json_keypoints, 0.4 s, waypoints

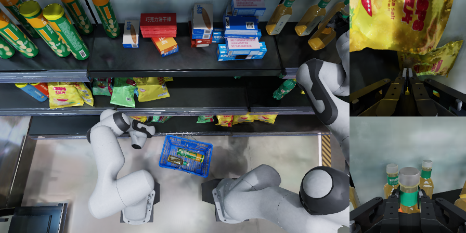R 595 -580 612, 93 -28 -25, -29 -96 1, 24. L 574 237 -319, 86 -22 -46, 46 -8 89, 1. Camera 0 45 1150, 36 0 -93, -1 -100 0
{"right": {"points": [484.3, -546.3, 642.1, 601.8, -558.6, 611.7, 589.1, -601.2, 612.1]}, "left": {"points": [471.2, 263.7, -263.1, 579.1, 236.4, -309.3, 569.3, 238.1, -328.2]}}

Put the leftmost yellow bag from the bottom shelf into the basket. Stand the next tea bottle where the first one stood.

{"right": {"points": [476.5, -493.0, 636.8, 592.3, -505.9, 605.5, 586.8, -530.3, 605.3]}, "left": {"points": [533.2, 251.8, -283.3, 641.1, 227.5, -330.8, 631.8, 228.8, -348.4]}}
